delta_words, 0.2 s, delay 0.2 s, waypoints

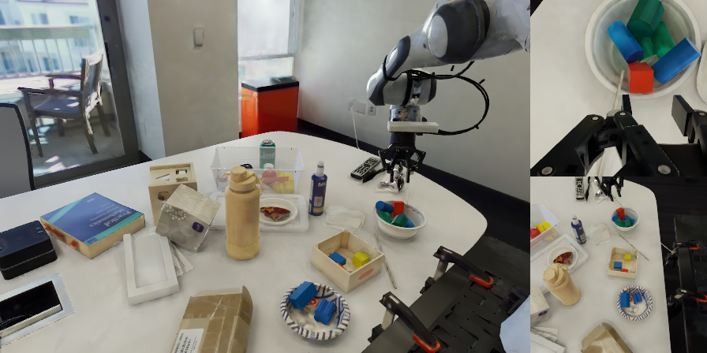R 434 505 945, -1 92 -39, -98 7 19, 43. Camera 639, 1 47 88, 100 -2 0

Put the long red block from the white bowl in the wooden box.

R down 15 tipnear 5 ccw 1 tipleft 1 close 7
